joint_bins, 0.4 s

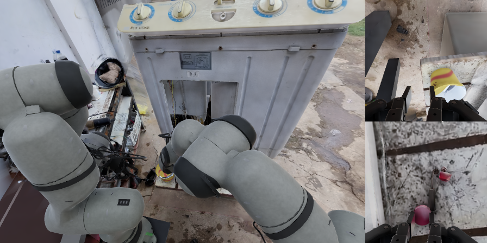R joints 63 54 -13 -105 25 157 126, 406 174 19, 0 -1 -100, -100 8 0, 25. L joints 15 11 25 -157 -52 138 -2, 262 414 155, 11 -49 -86, 99 3 11, 32. Camera -71 -36 967, 65 25 -72, 24 -96 -12

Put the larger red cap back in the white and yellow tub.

129 127 127 128 127 126 129 1 128 128 128 128 128 128 128 94
